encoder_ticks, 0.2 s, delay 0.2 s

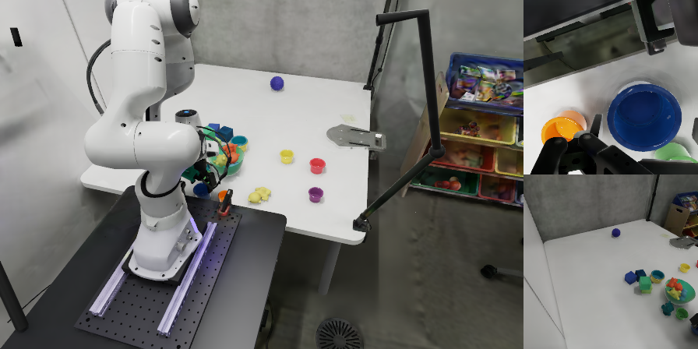R joints 14 35 -6 -162 -9 196 38, 299 49 51, -1 -1 -100, 34 94 -1, 88. Camera -481 -406 940, 70 19 -69, 25 -97 -1
2205,2443,1983,207,1947,4278,2482,88

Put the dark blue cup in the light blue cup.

2200,2472,1985,218,1945,4297,2480,88
